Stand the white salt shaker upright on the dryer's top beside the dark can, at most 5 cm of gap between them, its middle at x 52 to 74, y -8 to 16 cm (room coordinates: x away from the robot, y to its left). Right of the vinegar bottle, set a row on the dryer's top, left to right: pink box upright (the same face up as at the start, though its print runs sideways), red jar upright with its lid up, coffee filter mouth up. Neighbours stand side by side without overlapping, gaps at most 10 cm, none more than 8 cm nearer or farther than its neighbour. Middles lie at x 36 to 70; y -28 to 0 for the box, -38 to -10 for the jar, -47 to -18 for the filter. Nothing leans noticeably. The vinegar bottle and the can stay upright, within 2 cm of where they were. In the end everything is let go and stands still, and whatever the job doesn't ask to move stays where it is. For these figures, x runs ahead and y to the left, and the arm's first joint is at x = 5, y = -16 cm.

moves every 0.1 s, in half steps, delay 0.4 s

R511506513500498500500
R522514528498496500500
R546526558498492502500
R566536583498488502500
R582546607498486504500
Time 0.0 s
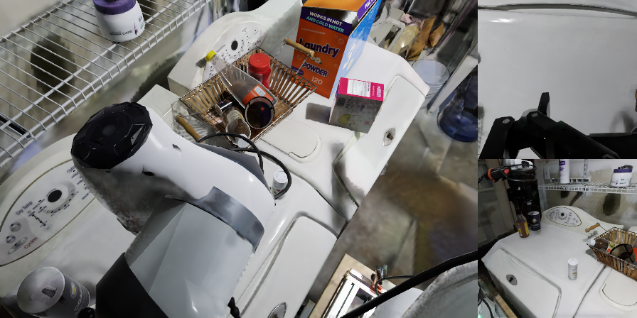C555 R484639294507599508449511415083e585569233

R591550615498484506500
R597552616500482506500
R597552616500482506500
R596552614500482506500
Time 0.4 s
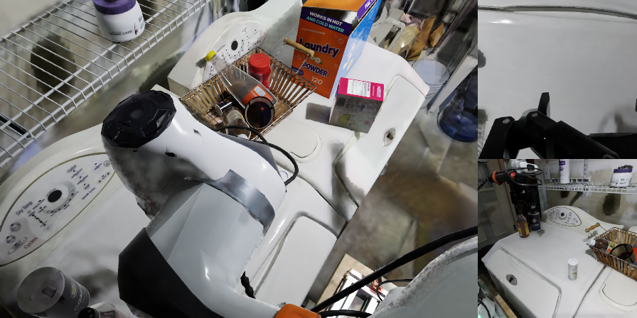C555 R491644303508600505452509413083e586569234

R594552613500480506500
R591554615500480504500
R591554617498480504500
R591556619498482502500
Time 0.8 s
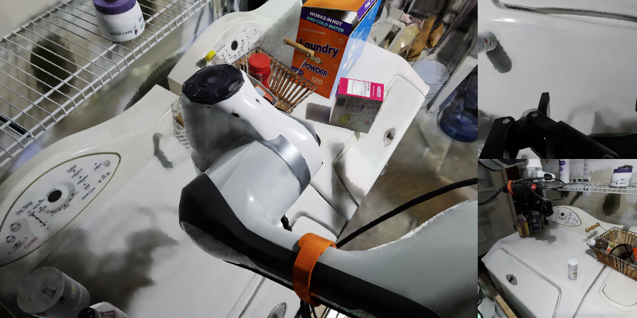C555 R503651318506600503458505410083e587569236

R591556621498482502500
R582548615500484500500
R572538608500484500500
R552524584500488498500
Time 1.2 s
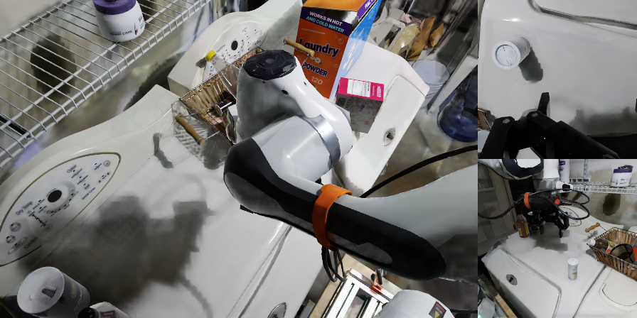C555 R517658334502600501465502406083e586568239

R537514567500490498500
R521506546502494498500
R510500533
R504496522
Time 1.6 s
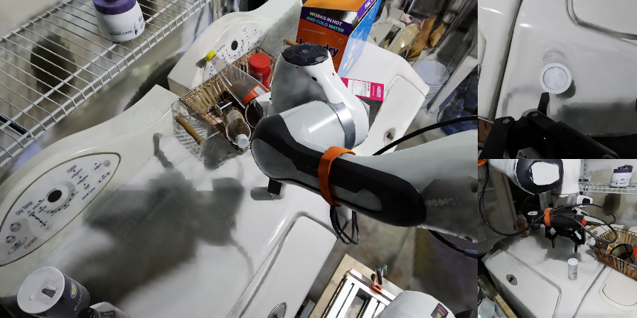C555 R529666347500600499472499404083e582566246

R505494518
R503494518
R503494518
R505494516
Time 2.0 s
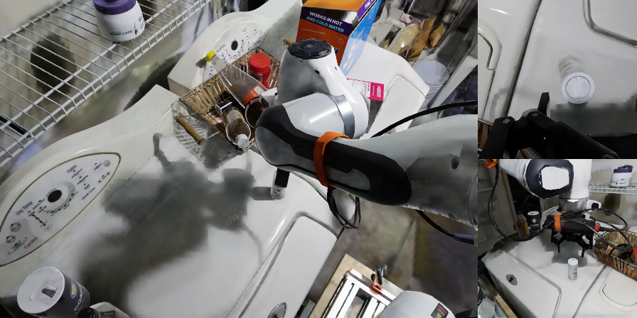C555 R532668352502600499474499403083e579565250

R505498510
R504500506
hold
hold
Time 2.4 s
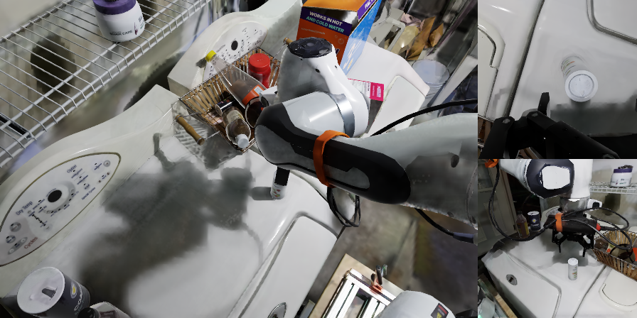C555 R532668353501600500475500403083e579565250

hold
hold
hold
R498518498
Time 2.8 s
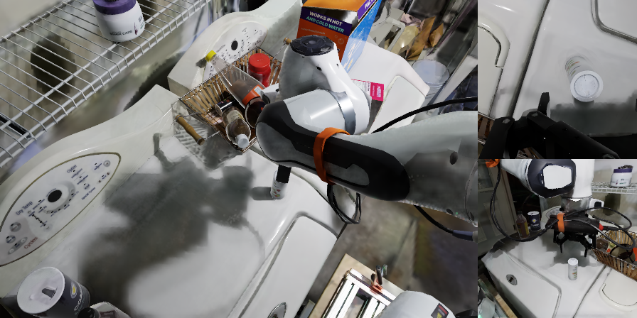C555 R533667354501600500475500403083e578565251

R498536496
R498556496
R499572492
R499572490
R499564490
R497546490
R495532490
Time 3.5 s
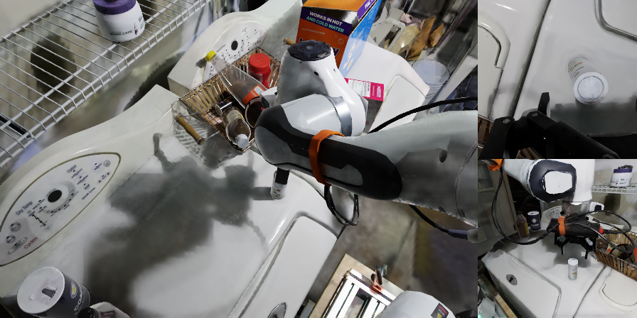C555 R533671355502600501475501403083e577564253

R495518490
R493512487
R493508487
R493506487
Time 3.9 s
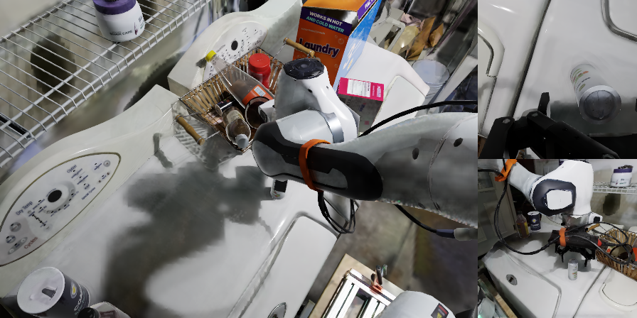C555 R533680355503600500475501403083e574564256

R493506487500500504460
R493506487500500504460
R493504487498500504460
R495502490498500502460
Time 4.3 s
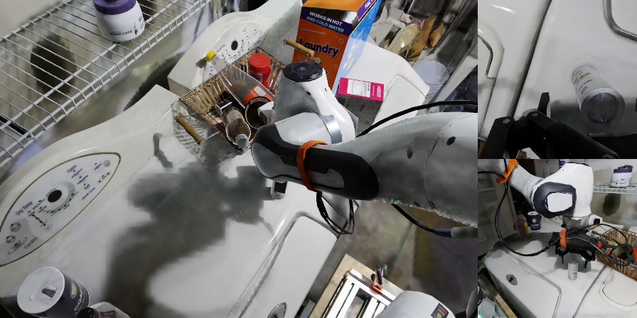C555 R533681356503600501475501403083e573564257

R496498494500500502460
R496496496500500502460
R496496496500500502460
R496496496500500502460
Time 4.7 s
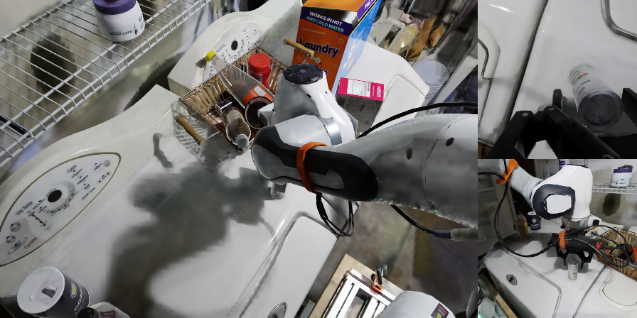C555 R533682355502600500475500403051e573564257

R498496498500500500460
R498496500
hold
hold
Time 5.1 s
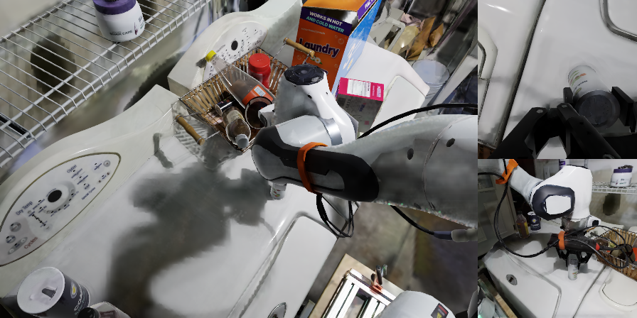C555 R533682354502600500475500403041e573564256

hold
R502484500
R502468500
R502446500
R504428500
R504432500
R504444500
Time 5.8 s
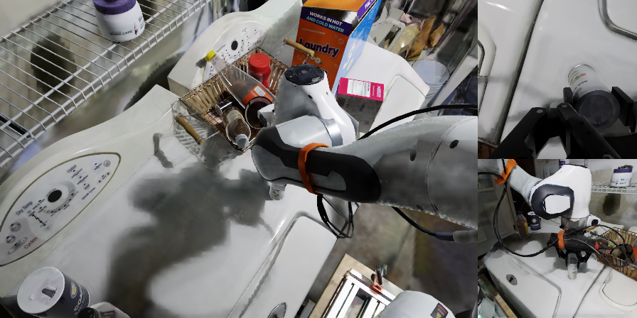C555 R532681354501600500475500403041e575564255

R504466500
R504482500498500494490
R504490502499500492490
R504492502499500492490
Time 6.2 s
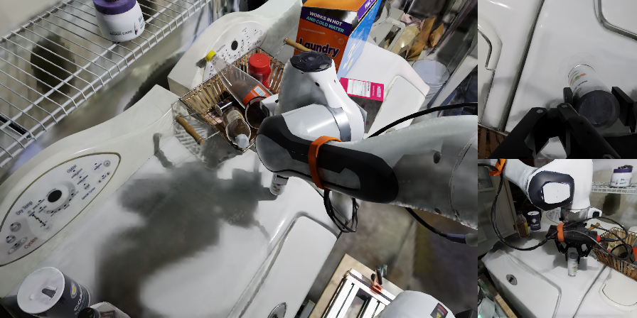C555 R532674354499600500475500403041e577565253

R504492502499500492490
R504492502499500492490
R506494504501500492490
R506496506500502494490
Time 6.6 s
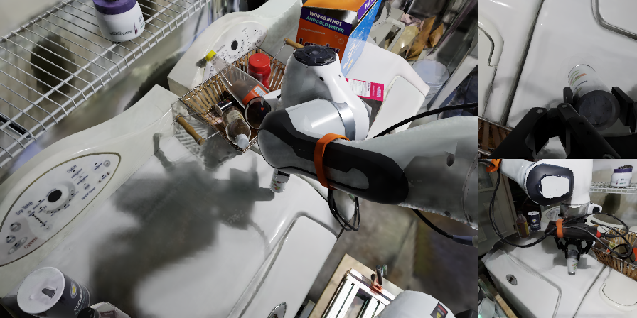C555 R532671354498600500475500403041e579565251

R506500506
R506502506
R506504504
R506504504
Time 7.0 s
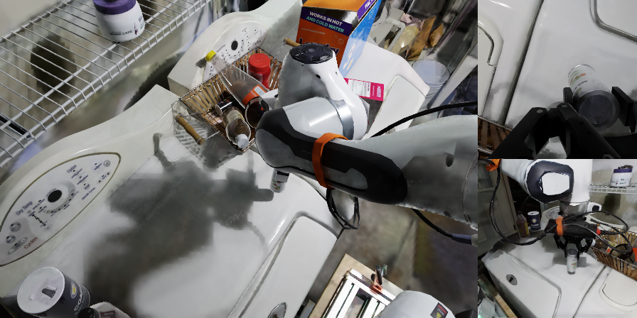C555 R532670353500600500476500403041e579565251

R504504502
hold
hold
hold
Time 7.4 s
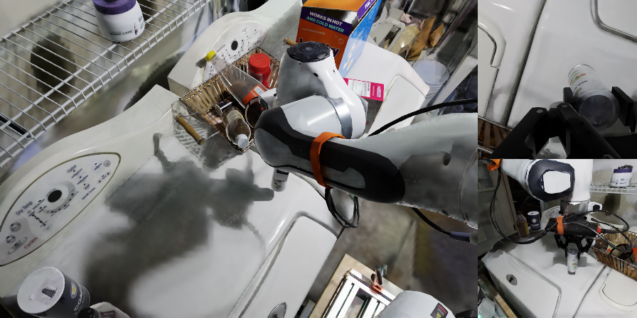C555 R532670354501600500475500403041e578565252

hold
R483498493500496502490
R465498483500492502490
R432498467500484502490
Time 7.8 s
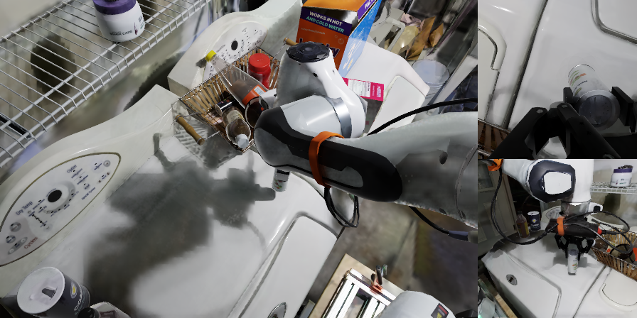C555 R533670354502600500475500403041e577565252

R403500453500478502490
R376502436500474502490
R361504423498472504490
R356506419496470504490
R358506419496470506490
R360506421496470506490
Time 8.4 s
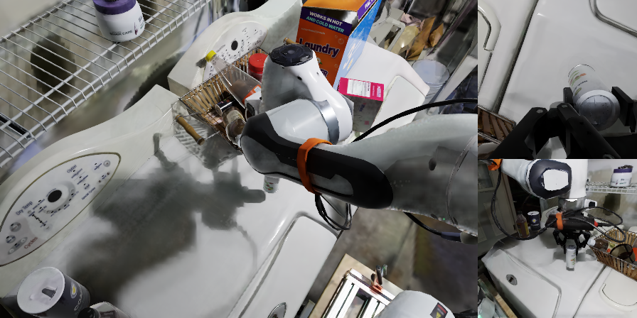C555 R524669351503600501483502402041e576564252

R359504427496472506490
R357502431496472506490
R353502435498472504490
R350502436498470504490
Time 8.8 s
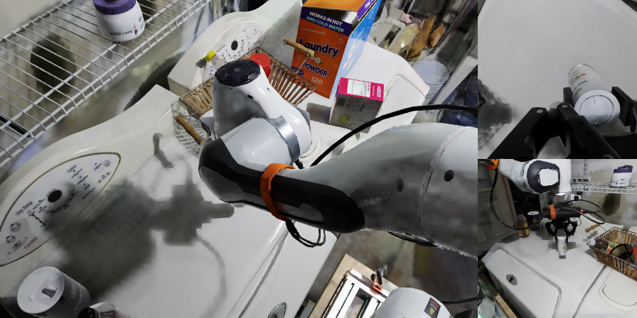C555 R502669339504600502501502400041e573564253

R350502436498470504490
R348502436496470504490
R348502438496470504490
R348502438496470504490
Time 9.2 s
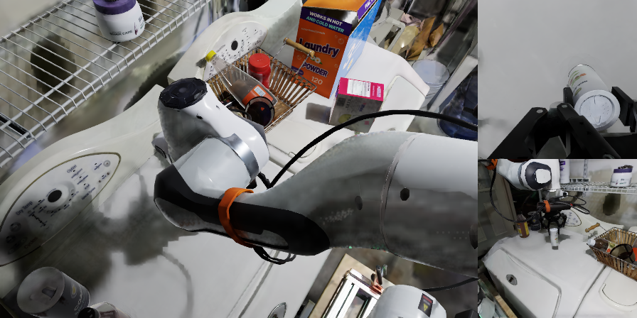C555 R482669328503600502517502401041e567564255

R350502438496468504490
R350502436494466504490
R350502436494466502490
R352508437494466502490
